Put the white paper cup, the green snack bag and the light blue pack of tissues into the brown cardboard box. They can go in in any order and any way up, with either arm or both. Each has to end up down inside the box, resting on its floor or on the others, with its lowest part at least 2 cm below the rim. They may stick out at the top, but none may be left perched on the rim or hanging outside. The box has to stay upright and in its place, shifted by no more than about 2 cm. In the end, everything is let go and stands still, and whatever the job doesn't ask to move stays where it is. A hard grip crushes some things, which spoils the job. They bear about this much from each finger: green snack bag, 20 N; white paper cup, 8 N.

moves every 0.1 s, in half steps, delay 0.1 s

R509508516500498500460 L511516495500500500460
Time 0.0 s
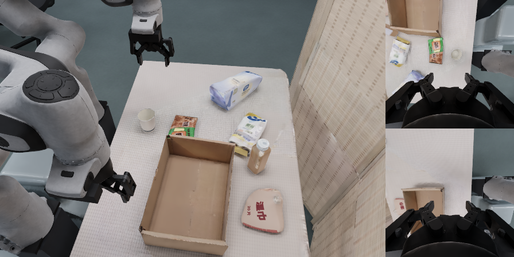C549 R451649327501600500401501516085e334564345 L466649455500600498401500510085e349564470

R518518531500496500460 L523532492500500500460
R537534564500492500460 L542560486500502500460
R552550593500490500468 L555584480501502502467
R566566619501488502478 L565606473502504504476
R575576633501488502488 L571616468502504505485
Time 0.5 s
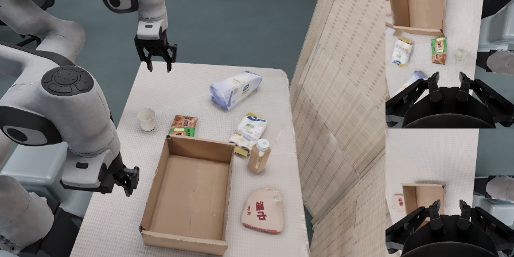C549 R456654337502600499400502510043e340561345 L473657454503600498401503511047e358561468

R580580640503488503500 L572624466502504505493
R584580640503488503500 L574626465501504506500
R586578639503488503500 L570626467501502506500
R588578638503488503500 L569626469501502506500
R587580641503488503500 L560630473
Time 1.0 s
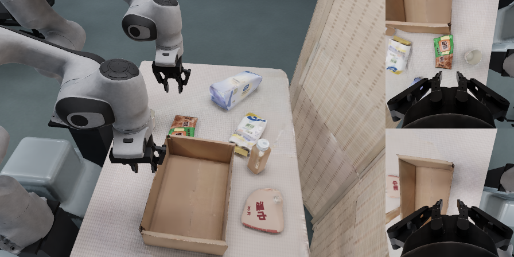C549 R470667362502600499400502499040e361557345 L485678450502600500401502514040e382556465

R587580643502488504500 L550634475
R583576632502490504500 L538632481
R579570618500490504500 L528630483
R567558591501492502500 L520608487
R555544570 L514588487
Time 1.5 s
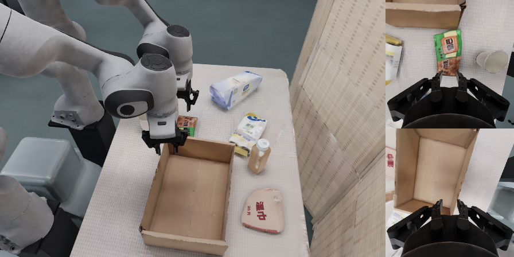C549 R482680385500600500400500490040e384558348 L490700448501600500401501515040e404558462

R536528541 L510556489
R522514521 L510530489
R511506510 L509514490
R507502506 L507506490
R504500505 L505506491
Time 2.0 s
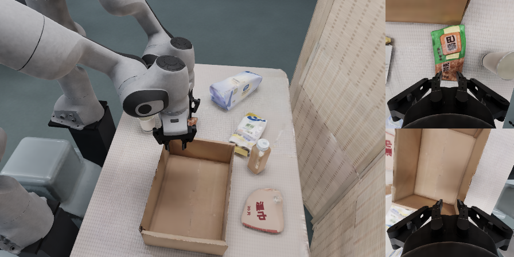C549 R486683390499600501401499489040e393560349 L491706447500600500401500515040e412561460

R503502503 L503506492
R502502504 L501508493
R502502504 L502508495
L501506497
hold
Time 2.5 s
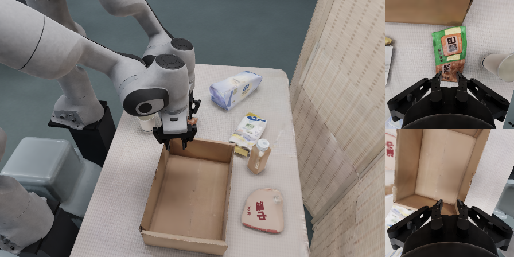C549 R487683390500600500400500490040e393560349 L492707446500600500401500514040e413561460

hold
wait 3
R501500506 L499514498
R499500513 L499528498
R501500522 L499540498
R499500527 L497546497
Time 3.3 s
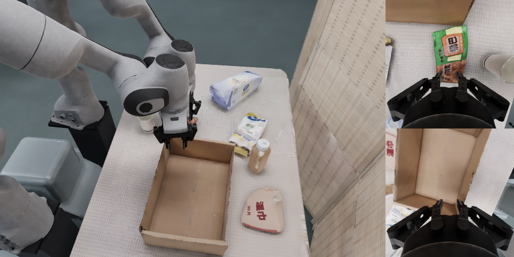C549 R487683391500600500400501490040e394560349 L492709446500600500401500514040e415562460

R499500533 L497548497
R498500540 L499546498
R499500547 L501542497
R499502551 L501540497
R499502551 L498530516
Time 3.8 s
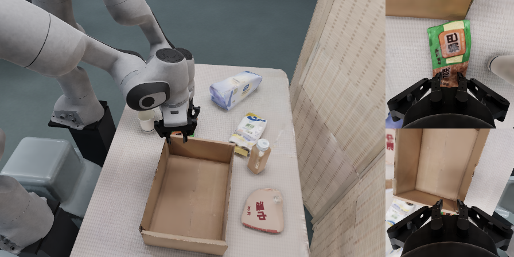C549 R487683399501600501401501490040e395561351 L492716446500600500401500514040e421565459

R498502549499498503500 L495526533
R499500547 L490522552
R499500547 L483520571
R499498542 L477520582
R498498540 L469520588
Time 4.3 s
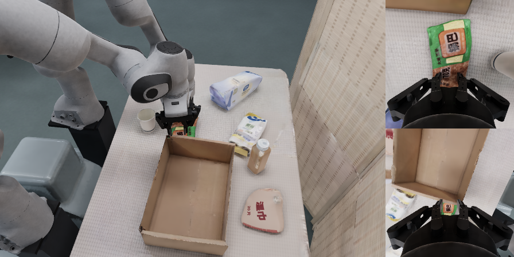C549 R488683408502600501401502489040e398562353 L493717451502600499401502512040e422565460

R497498532498500505500 L463520589
R493498525496500506500 L458520589
R494498520496500506500 L454520584502502505500
R494498516496500506500 L452520580502502505500
R494498531496500506500 L459500555502506505500
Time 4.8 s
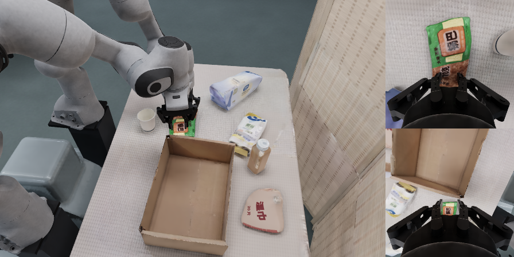C549 R488683414502600501401502489040e401564355 L492717464502600500401502511040e422565464

R496500545 L465480535501510506500
R498506564 L474464525501512506500
R498512575 L480448520501514506500
R499542557 L493452544500514504500
R501568537 L506458567502516504500
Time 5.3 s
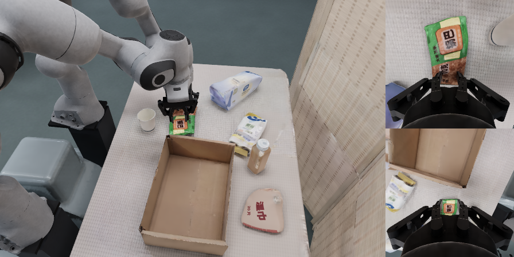C549 R488685425502600501401502489040e406567358 L491714467502600500401502515040e419564465

R501560513 L503472562500512504500
R503572503 L506482567501512506500
R506578499 L509490564501512506500
R506582499 L514492566501514506500
R503588501 L512504556501512506500
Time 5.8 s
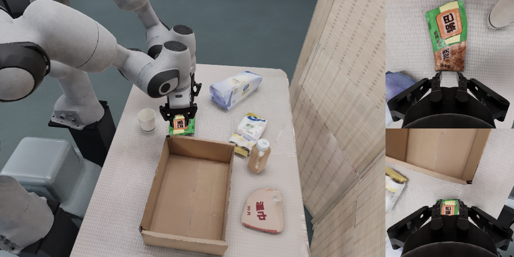C549 R488699426500600500401500489040e413572361 L495710479503600500402502520040e418563468

R503582501 L506512543499510507500
R503572501 L500520530499508507500
R503556501 L499520522499508507500
R505544502 L498524514498506505500
R505532502 L499526512500506504500
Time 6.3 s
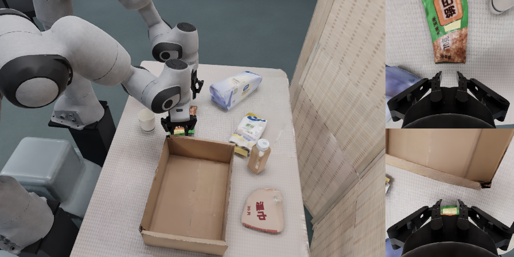C549 R487713426499600500401499489040e420578363 L496713484501600500403501523040e421564470

R507526501 L498526510
R507520501 L500526509
R506514499 L500520509
R506512499 L500518509
R504512500 L501516508
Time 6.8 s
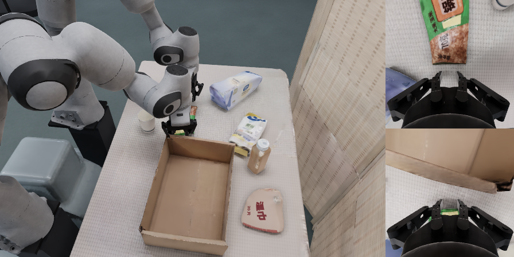C549 R487717426499600500401499489040e422580365 L496717484500600500403500523040e424566470

R504514500 L501516508
R504514500 L501516508
R504510500 L501514506
R504506500 L501508506
R505502498 L501504506
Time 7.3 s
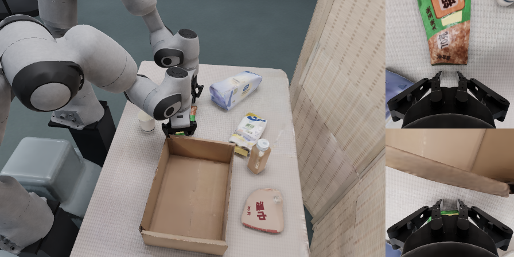C549 R487719427499600500401499489040e423581365 L496719484500600501403499523040e426567470

R505500498 L501502506
R504498498 L501500506
L501502506
L501502506
L500502504
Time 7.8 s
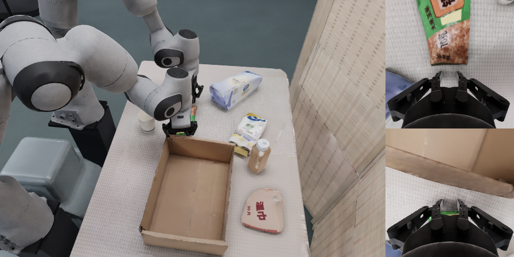C549 R488719427499600500401499489040e423582365 L496719485500600501403500525040e427568470

hold
hold
hold
hold
hold
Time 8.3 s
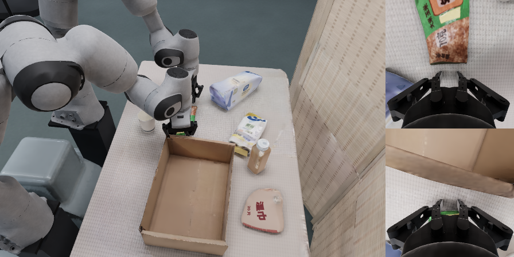C549 R488719427499600500401499489040e423582366 L496720485500600500403500525040e427568471

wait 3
R507500506500496500500 L499500487500496500500
R514500511500494500500 L500500476500494500500
R516500512500494500500 L500500476
R514502518 L499500472
R510506517 L496500471
R505506517 L494500472500494500500
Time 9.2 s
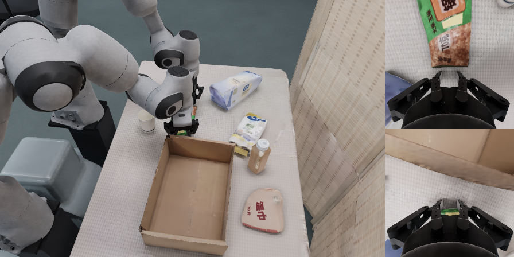C549 R490719429501600500401501488040e423582366 L496720482500600500403500524040e427568470

R504506514 L494500476
R503504512 L492500477
R503504512 L490500478
R504504514 L490500474
R503502516 L490500472
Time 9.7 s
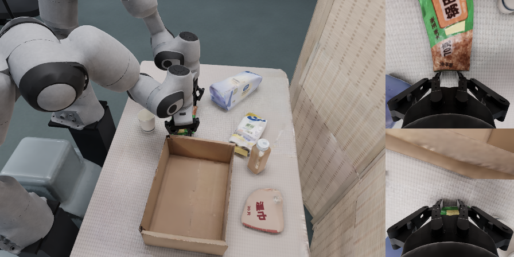C549 R491719431501600501401501488040e424583367 L497720480500600500403500523040e427568469

R502502514 L489500474
R501502513 L488500477
R501502513 L486500478
R501502513 L486500478
R501502513 L487500480
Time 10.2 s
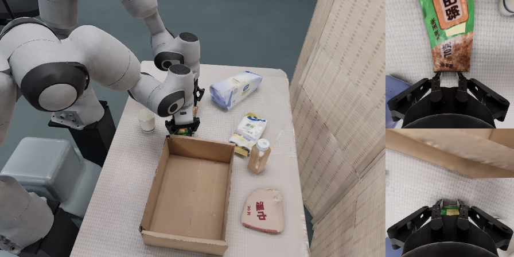C549 R491719431500600499401500487040e424584367 L497720479500600500403500523040e427568469

R499502513 L487500480
R499502513 L487500480
R499502513 L487500480
R499502513 L487500480
R499494513 L487490480
R499484513 L487480480
R499464513 L487460480
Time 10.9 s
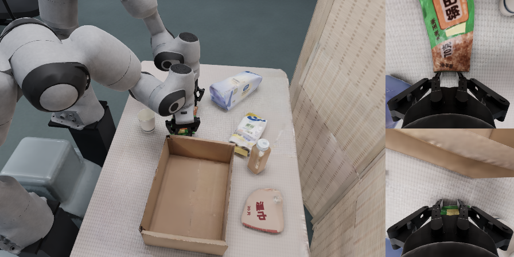C549 R491719431500600499401500487040e424583367 L497720479501600500403501522040e426567469

R499444513 L485440481
R498410514 L483408481
R493384514 L478382481
R489360514505496502500 L476358480
R484346514507496501500 L471344480
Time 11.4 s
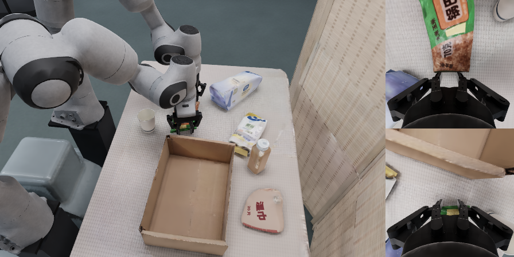C549 R493707431501600497401500487040e420579366 L499708479502600499402502522040e418563468

R482354513507498501500 L470350481
R480366513508498503500 L469364479
R480396513506498504500 L469394479
R482422513506498504500 L471418480501500506500
R485452515508498503500 L474450481501500508500
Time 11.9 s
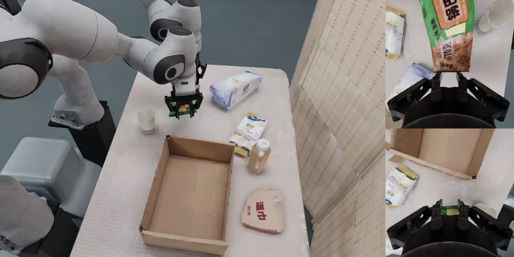C549 R493685430502600496401501487040e411571362 L499686479503600499403503522040e401557467

R485474515509498505500 L475472483501500508500
R486488517509498505500 L477484482501500508500
R486492517509498505500 L477490482501500508500
R488492516509498505500 L477490482501500508500
R488492516509498505500 L477490482501500508500
R488492516509498505500 L479490483501500508500
R488492516509498505500 L479490483501500508500
R486492498508498503500 L477490464501500508500
R486492478508498503500 L477490443503502507500
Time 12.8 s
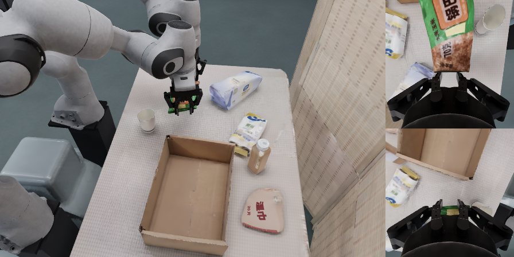C549 R493683430501600497401501487040e409569361 L498683479503600499402503522040e398557466

R483492451508500503500 L477490414503502507500
R479490428508500503500 L476490392501502506500
R478488431510500502500 L473490396501502506500
R476488427509500500500 L472490392501502506500
R476488427510500498500 L470490393501502506500
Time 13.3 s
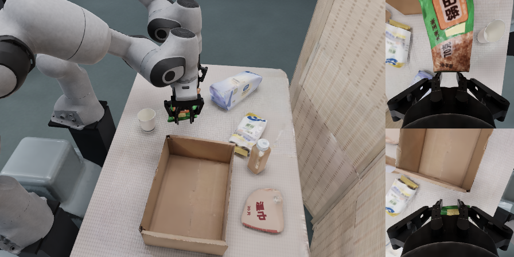C549 R493683416498600495401498488040e407567357 L499683465503600500403503523040e398557465

R475488424510500498500 L470490389501502506500
R477488444511500495500 L469488411501500506500
R477488444511500495500 L470488408
R480488441511500495500 L471488406501500506500
R480488430511500495500 L473488396
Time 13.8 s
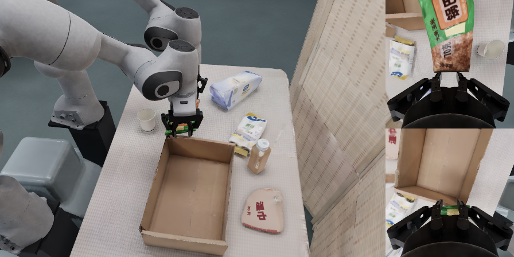C549 R491683401497600496401497489040e401563352 L498684449502600500403502524040e398557462

R483488446511500495500 L476488412
R483488442510500493500 L478488407501502506500
R484488439510500493500 L481490403501502506500
R484490429508500494500 L483492394501502506500
R485490446508500494500 L484494411501502506500
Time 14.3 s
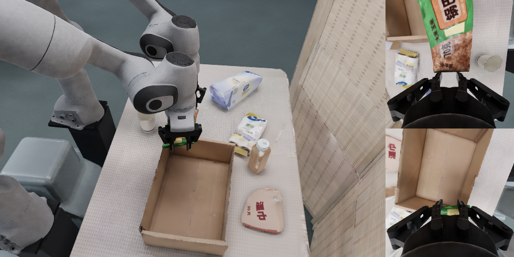C549 R490683386497600496401497490040e396561349 L496683434503600500403503525040e398557460

R486492443508502494500 L485496406499502507500
R485492441510502493500 L486496404501502508500
R484492430510502493500 L486496395501502508500
R487492447510500493500 L488496409501500508500
R486492445508500494500 L489496406501502506500
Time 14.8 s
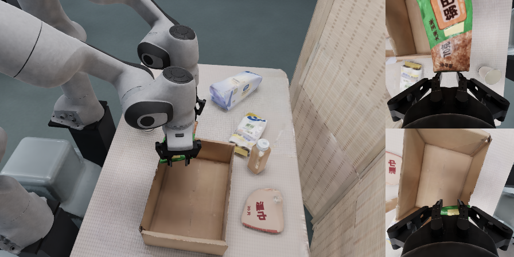C549 R489683371497600497400497491040e392559346 L495683419503600499404503527040e401558457

R486492443508500494500 L488496405501502506500
R486492434508500494500 L489496396502502505500
R485492452508500494500 L490496413502502505500
R485496447508502492500 L491496410504502505500
R486498445508502492500 L492498407504502505500
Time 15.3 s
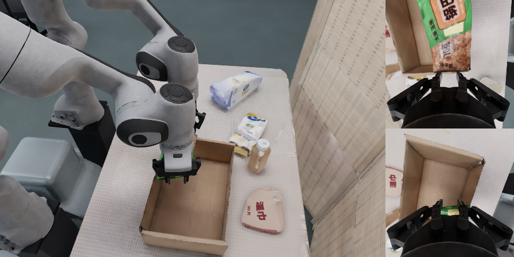C549 R488683356497600497400496492040e390559344 L495683405502600498404503527040e405559454

R487498460508500492500 L494498422504502505500
R487518471508500492500 L494518433504502505500
R488538483508500492500 L495538445506502504500
R489564500508500494500 L496566462506502504500
R491586510506500495500 L499586472
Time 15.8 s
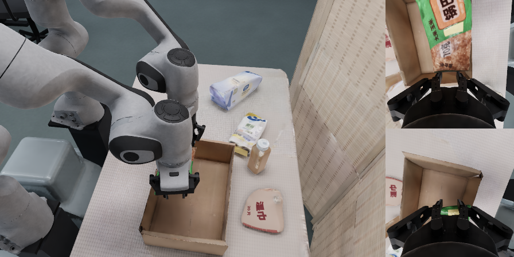C549 R487686347498600497400498493040e391559342 L493687395500600499404501528040e411561451

R496592515507498497500 L503590477
R497600517505498498500 L504594479
R498600516505498496500 L506596480
R500584515 L506578480
R500572515 L504566479
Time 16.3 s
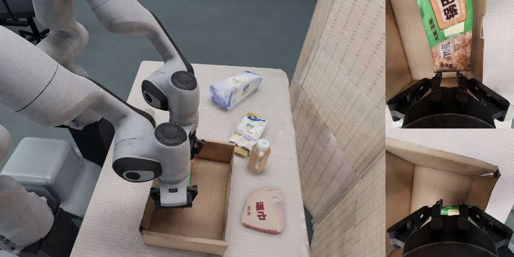C549 R486703347498600499400498493040e401562341 L493704395498600500404498528040e421566448

R500562515 L505556478
R500552515 L508546479
R500546515 L508540479
R500540515 L508536479
R502538514 L510532478
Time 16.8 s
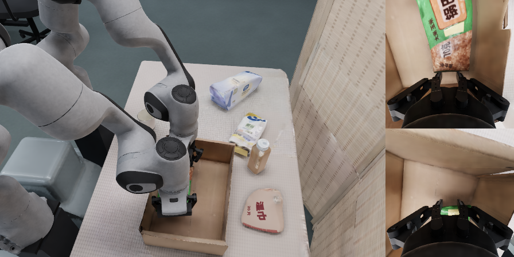C549 R486714347498600499400498492040e409566341 L492714395498600500404498528040e428571446

R501526508 L511522486
R500516500 L512510492
R499506494 L514502498
R499502487 L516496506
R496500480 L516496511
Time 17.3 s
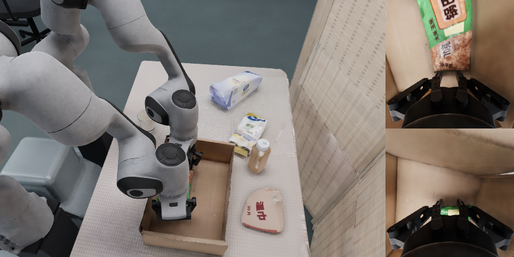C549 R486717346499600499400499492040e411568340 L493718395498600499404498528040e430572445

R493500475 L514496518
R492476477 L514472518
R492452482 L513448518
R492406486 L512400517
R487366490 L507360516
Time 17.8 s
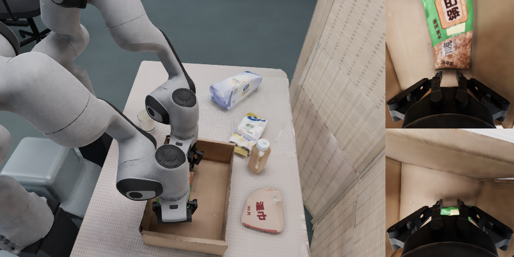C549 R488714344500600499400500493040e408566340 L494715394500600498404500527040e427570446

R482338493 L500332520
R476328495 L496322521
R472354495 L491348524
R469386494 L489378525
R469436494 L489426525
